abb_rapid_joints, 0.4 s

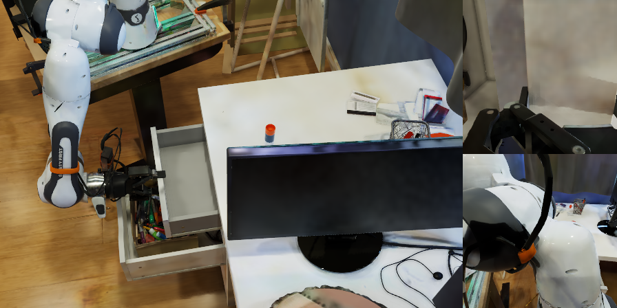R joints -36 79 -10 -86 73 84 -78, 458 -127 -115, 34 93 -14, 5 13 99, 82. Camera 1294 -366 1205, -51 28 -81, 48 88 0
MoveAbsJ [-36.0,79.2,-9.8,-85.9,72.7,83.7,-77.8], vmax, fine, tool0;
g_MoveTo 81.8;

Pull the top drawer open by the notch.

MoveAbsJ [-36.4,79.6,-11.4,-83.7,70.7,83.2,-77.4], vmax, fine, tool0;
g_MoveTo 88.0;
